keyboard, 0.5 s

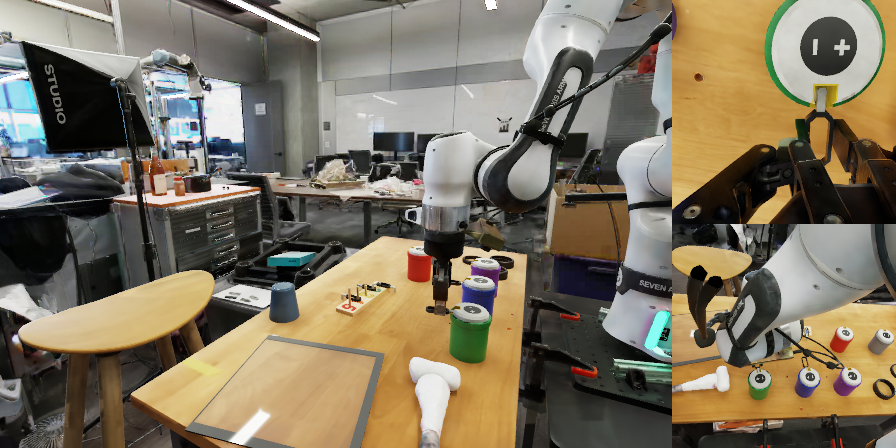R 212 329 647, 1 100 1, -33 1 -94, 19. Camera 426, 0 23 97, 100 1 0

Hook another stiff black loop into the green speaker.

> a1 f1 x19
